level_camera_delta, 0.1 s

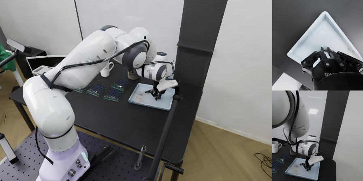R 139 846 957, 0 100 0, -90 0 -44, 23. Camera 862, -1 63 78, 100 1 0

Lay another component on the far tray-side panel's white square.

R497493498499500501477
